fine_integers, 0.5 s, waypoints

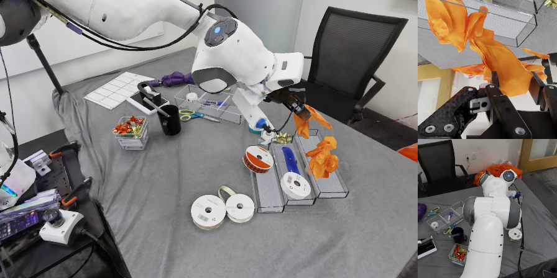R 775 -426 228, 65 -21 -73, 32 95 1, 40. Camera 275 -732 627, 39 63 -67, 82 -57 -6
77525,-42634,22800,3984,23557,-1416,3952

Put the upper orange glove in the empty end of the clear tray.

78636,-23322,24187,304,24874,2842,34
